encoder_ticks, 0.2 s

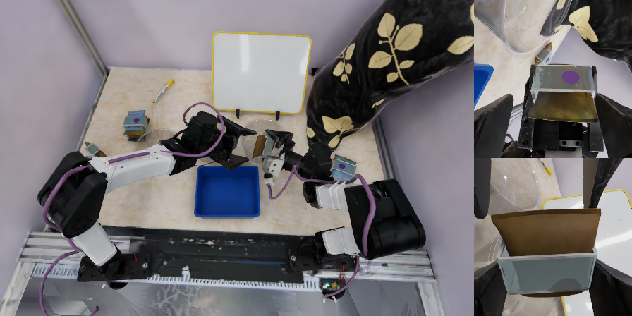R joints 9 79 15 58 -45 -62, 323 -152 146, 57 81 -9, 49 -26 83, 74. L joints -45 101 63 5 9 -100, 311 -97 158, 47 -70 -54, 52 -27 81, 87. Camera -123 -47 864, 49 -2 -87, -5 -100 0
2153,2951,2215,2706,1532,1339,74,1532,3198,2768,2103,2148,910,87

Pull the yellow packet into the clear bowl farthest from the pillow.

2153,2951,2215,2706,1532,1339,34,1527,3201,2777,2113,2129,910,87
